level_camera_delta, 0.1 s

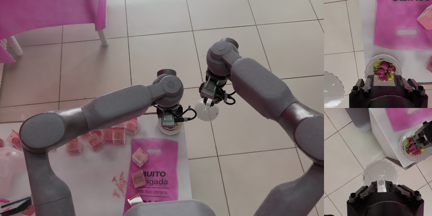R 169 981 492, 0 100 0, -90 0 43, 17. L 25 1022 452, 5 99 12, -100 5 -1, 42. Camera 1116, -1 90 44, 100 1 0

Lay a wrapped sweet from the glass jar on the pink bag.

R516499503500505500483 L499501508498498500498
